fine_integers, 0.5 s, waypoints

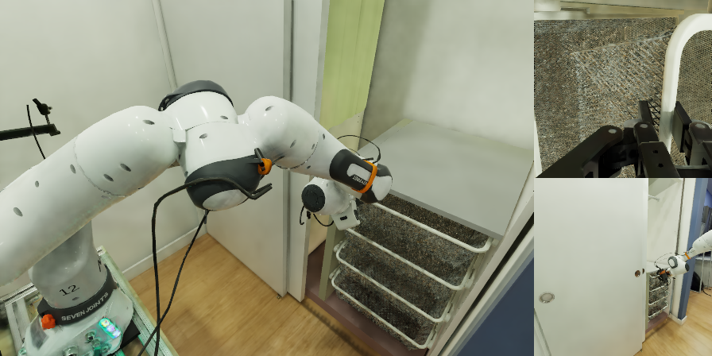R 781 -227 -83, 86 0 -50, 50 0 86, 20. Camera 29 -536 511, 58 59 -56, 70 -71 -2
78124,-22718,-8302,15860,15879,9153,2044

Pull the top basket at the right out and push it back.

81159,-22686,-8202,15890,15738,9163,12
